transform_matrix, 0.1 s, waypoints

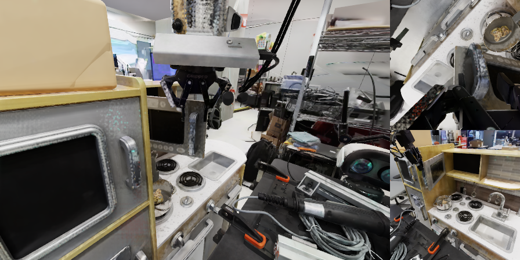R 466 136 440, 21 -24 -95, 72 69 -1, 47. Camera 232 406 544, 60 -71 -36, -75 -66 5
matrix: -0.656 0.725 0.210 0.466 0.684 0.689 -0.241 0.136 -0.319 -0.014 -0.948 0.440; gripper: 0.047

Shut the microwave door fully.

matrix: -0.645 0.735 0.209 0.466 0.698 0.678 -0.231 0.141 -0.312 -0.003 -0.950 0.434; gripper: 0.027
